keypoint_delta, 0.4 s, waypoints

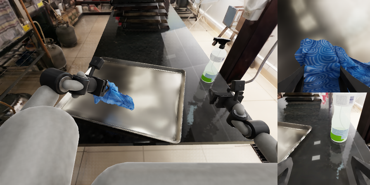R 399 474 483, -3 17 98, 100 -1 3, 89. L -158 419 454, 32 69 65, 90 -1 -43, 48. Base. Camera 609, 0 71 70, 100 0 0

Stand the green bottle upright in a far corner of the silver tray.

R500500500496500500505499500 L500500500466500516535500483 B517492500
